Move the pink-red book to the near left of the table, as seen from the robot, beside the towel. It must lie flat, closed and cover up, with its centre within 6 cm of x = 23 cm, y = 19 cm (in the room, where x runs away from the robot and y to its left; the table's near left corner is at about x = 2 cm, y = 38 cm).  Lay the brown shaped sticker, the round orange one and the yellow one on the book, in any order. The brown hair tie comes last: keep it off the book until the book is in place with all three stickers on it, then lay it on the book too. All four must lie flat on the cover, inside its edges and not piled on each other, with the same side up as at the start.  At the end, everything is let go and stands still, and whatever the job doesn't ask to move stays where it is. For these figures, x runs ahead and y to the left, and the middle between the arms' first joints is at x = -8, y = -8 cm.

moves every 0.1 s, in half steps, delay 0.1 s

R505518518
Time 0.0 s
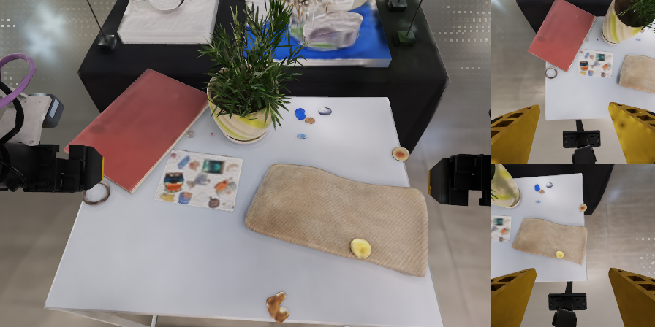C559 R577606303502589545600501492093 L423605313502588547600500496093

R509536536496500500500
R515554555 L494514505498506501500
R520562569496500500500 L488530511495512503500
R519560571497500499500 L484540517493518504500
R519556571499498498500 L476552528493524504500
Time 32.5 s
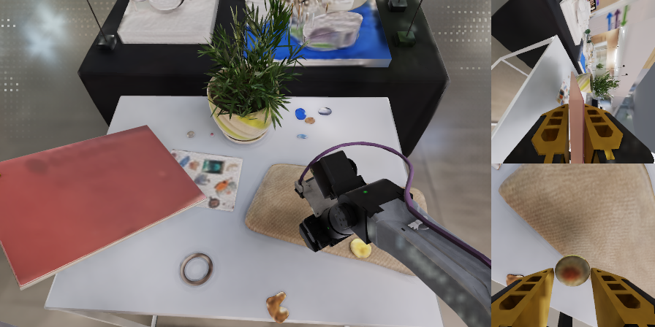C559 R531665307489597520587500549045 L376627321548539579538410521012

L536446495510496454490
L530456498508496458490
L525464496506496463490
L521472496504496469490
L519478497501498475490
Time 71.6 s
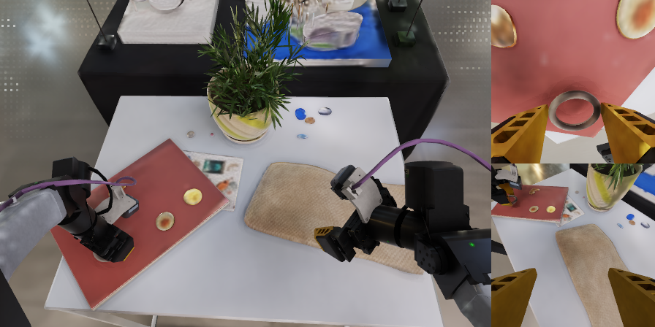C559 R532638307444567548565501576092 L416675303500600501587500450069

L499530494496500500514
L500530491496500500514
L500530491496500500510
L500524491
L498512496
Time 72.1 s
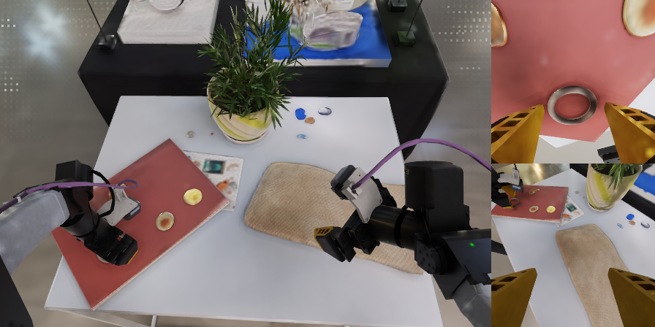C559 R532638307444567548565501576092 L416678303501600500587499450082

L496504502
L498486501
L499472498
L499444498
L499418498
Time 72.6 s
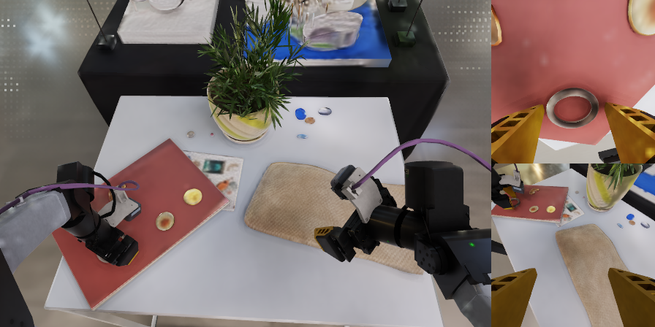C559 R532638307444567548565501576092 L416678303501600499587499450082

L494382501513494495500
L492362497526488489500
L493354490532484484506
L501354488535484480506
L509358491537486476506
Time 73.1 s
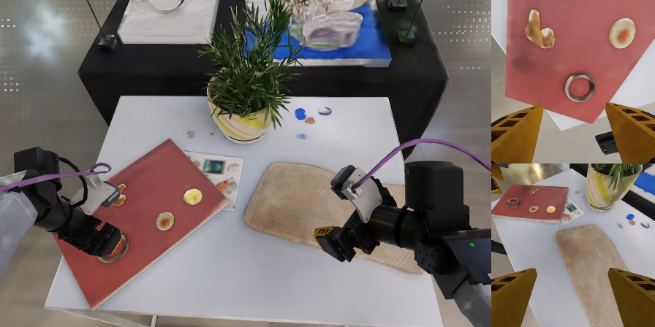C559 R532638307444567548565501576092 L411659305502599514590504457086

L512360492538488474500
L512358494540488473505
L513354495543488474500
L520394494530494480500
L528432493520500485500
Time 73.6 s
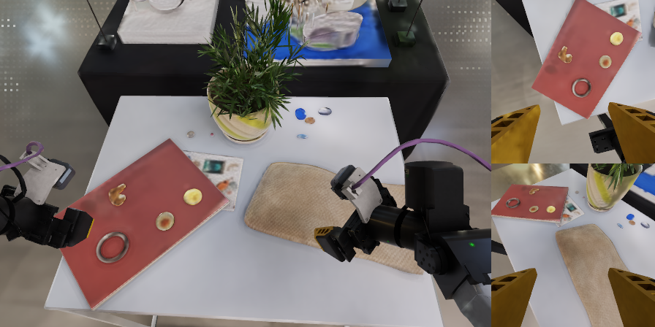C559 R532638307444567548565500576092 L408635305509592539595503470092

L530466493508504489500
L524474494505504493500
L519474497506504495500
L517472498507502496500
L513474500508502498500
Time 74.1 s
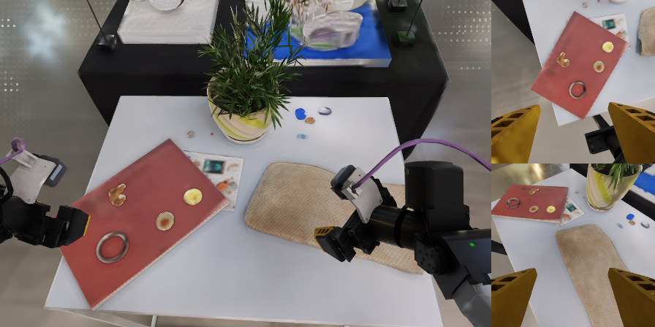C559 R532638307444567548565500576092 L410631304514590541595499470092

L509480500506502499500
L506488499
L503496501
hold
hold
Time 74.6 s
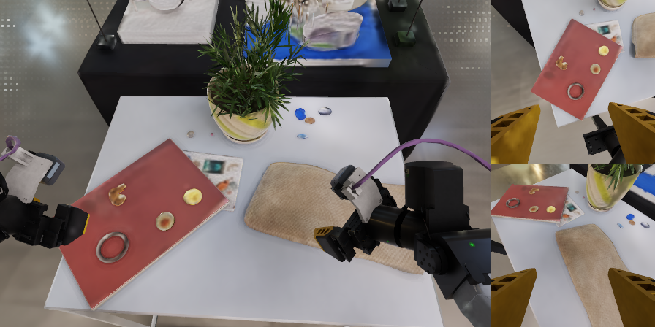C559 R532638307444567548565500576092 L411628304515589544595499470092

hold
hold
hold
hold
hold
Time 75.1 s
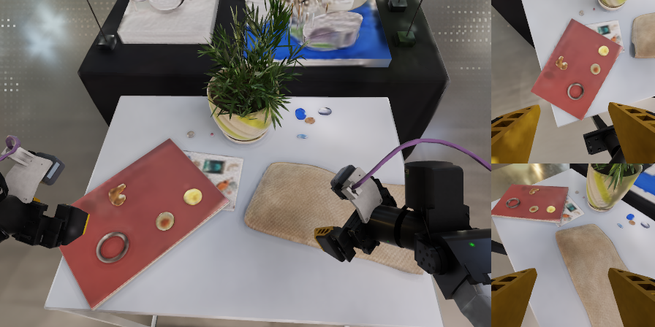C559 R532638307444567548565501576092 L411628304515589544595499470092

hold
hold
hold
hold
hold
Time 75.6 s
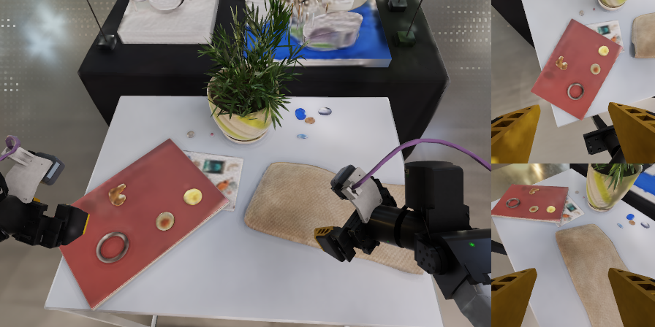C559 R532638307444567548565501576092 L411628304515589544595499470092

hold
hold
hold
hold
hold
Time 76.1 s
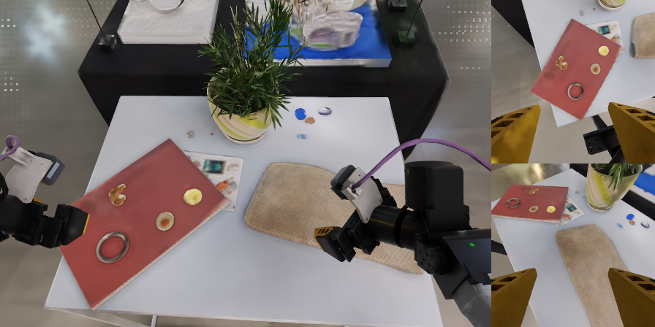C559 R532638307444567548565501576092 L411628304515589544595499470092

done
